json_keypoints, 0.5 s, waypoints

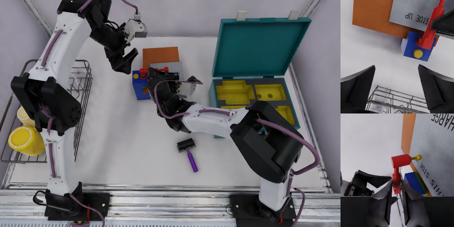R 433 66 155, 96 9 -25, -25 -5 -97, 17. L 472 165 164, 17 -49 -85, -94 -35 1, 86. Camera -1 0 728, 43 0 -90, 1 -100 0
{"right": {"points": [317.2, 54.5, 184.9, 437.3, 66.5, 172.4, 428.2, 64.6, 136.9]}, "left": {"points": [452.1, 223.7, 266.6, 422.7, 146.5, 164.7, 522.2, 183.1, 163.4]}}

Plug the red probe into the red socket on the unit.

{"right": {"points": [315.9, 54.2, 181.9, 434.0, 66.1, 161.2, 428.4, 64.8, 140.1]}, "left": {"points": [452.1, 223.7, 266.6, 422.5, 146.5, 164.7, 522.3, 183.2, 163.4]}}
